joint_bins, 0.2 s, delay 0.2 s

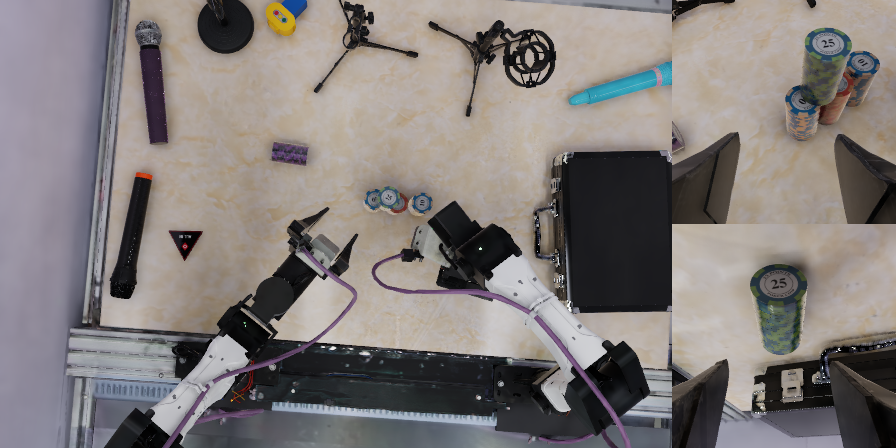R joints 41 99 73 -70 7 -37, 220 -168 81, -3 -15 -99, 98 -21 0, 66. L joints -35 56 14 33 1 0, 273 116 141, 80 -57 -17, -58 -81 0, 66. Camera 217 116 1281, 5 0 -100, 7 -100 0

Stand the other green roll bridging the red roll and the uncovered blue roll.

128 128 128 128 128 128 186 128 128 128 128 128 128 189
